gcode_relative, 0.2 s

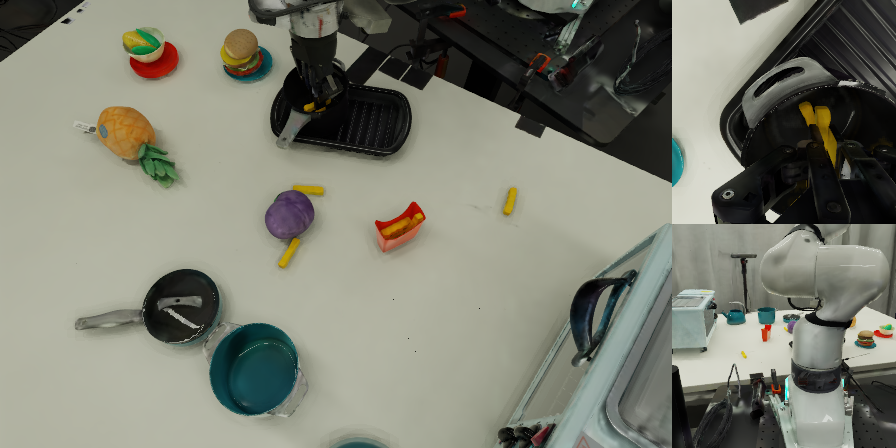R 541 -102 55, 0 -1 -100, 19 98 -1, 10. Camera 890 335 665, -30 -34 -89, -74 68 -1

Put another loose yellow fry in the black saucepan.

G91 G1 X0.0 Y0.0 Z0.0 A0.0 B0.0 C0.0 S21.0
